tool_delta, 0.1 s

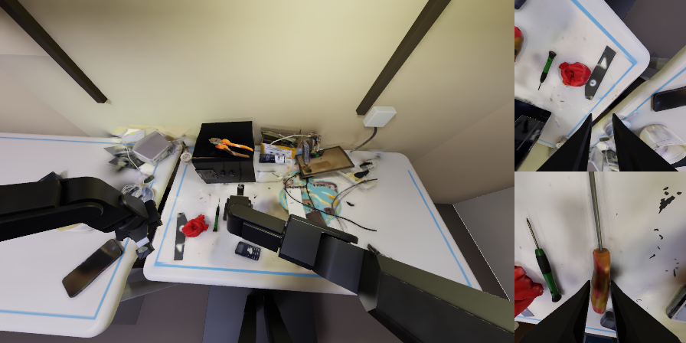R -72 636 151, -11 99 1, 99 11 -4, 30. L -317 505 96, -1 100 0, -82 -1 -57, 29. Base. Camera 662, 1 87 50, 100 -1 0

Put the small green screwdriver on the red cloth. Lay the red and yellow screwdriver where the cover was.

R500499500500500500514 L500500500500500500501 B500500500
